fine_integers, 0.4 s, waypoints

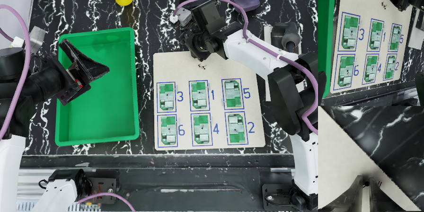R 443 -18 21, 37 44 -82, 78 -63 1, 5. L 258 228 257, 68 -41 -61, 19 -71 68, 87. Camera 3 11 850, 29 9 -95, 4 -100 -8
44334,-1799,2081,-25087,-12001,-7939,503,25781,22766,25673,22921,5779,8160,8698

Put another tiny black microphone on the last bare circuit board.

42399,-3466,8729,-24721,-11913,-8893,140,25781,22759,25683,22913,5760,8181,8754
